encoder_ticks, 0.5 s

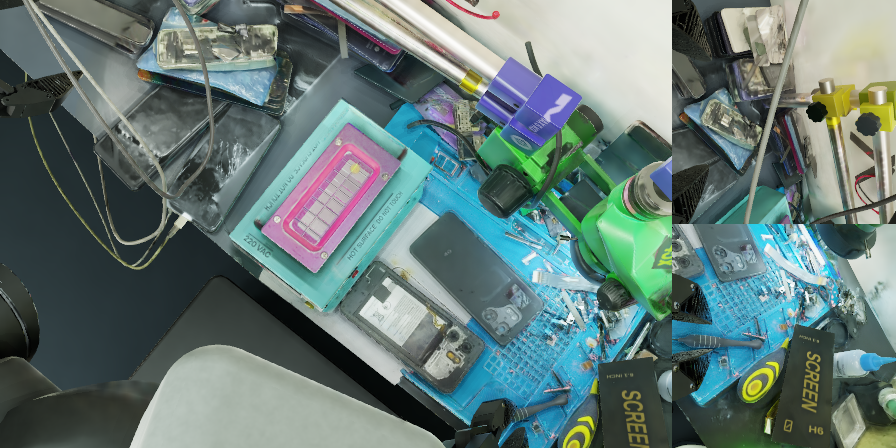R joints 15 -53 54 -141 -66 -16 -80, 249 -182 45, 57 -13 -81, -49 -85 -21, 23. L joints 33 8 61 -139 2 44 -76, 268 450 186, 76 -30 -58, -37 -93 0, 92. Camera 172 15 1073, 12 10 -99, 62 -79 0
2217,1447,2657,449,1299,1866,1139,23,2422,2140,2740,467,2068,2551,1182,92

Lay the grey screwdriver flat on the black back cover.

2249,1480,2627,496,1306,1877,1184,23,2422,2140,2740,467,2068,2551,1182,92
